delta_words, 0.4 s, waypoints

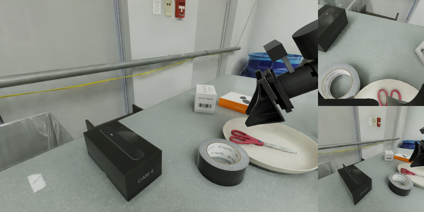R 241 198 360, -69 61 39, 45 -5 89, 60. Camera 317, 0 42 91, 100 0 0

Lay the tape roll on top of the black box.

R left 25 near 101 tipnear 2 ccw 25 tipleft 3 close 5
